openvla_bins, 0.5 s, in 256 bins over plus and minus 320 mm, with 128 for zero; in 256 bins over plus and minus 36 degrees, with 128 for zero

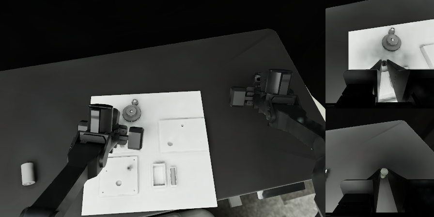R 304 -54 831, 3 -31 95, 100 4 -1, 12. L -143 64 771, 8 -18 98, 99 12 -6, 10. Camera 758, 0 -45 -89

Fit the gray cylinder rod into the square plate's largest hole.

128 128 128 128 128 128 17 128 128 128 123 127 129 0
